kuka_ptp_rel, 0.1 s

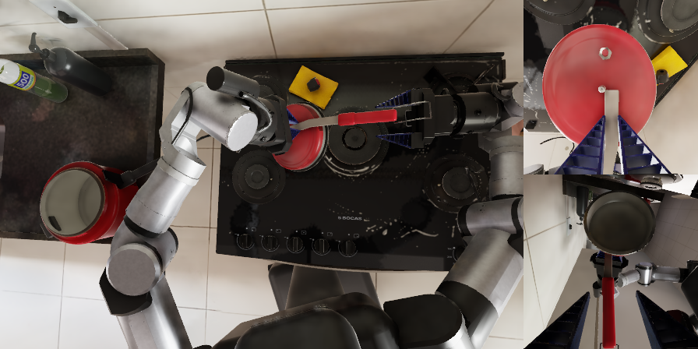R joints -34 -58 13 -38 -158 106 -26, 388 -299 184, 25 96 8, -94 26 -21, 62. L joints -112 27 -78 -52 121 74 -42, 443 -121 171, -1 -38 -92, 99 -14 5, 18. Camera 280 -100 896, 11 12 -99, -31 -94 -15

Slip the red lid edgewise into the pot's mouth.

R: GRIP(61.9)
L: PTP_REL {A1 -0.29, A2 0.49, A3 0.18, A4 -0.13, A5 0.17, A6 0.50, A7 0.04}
L: GRIP(0.0)
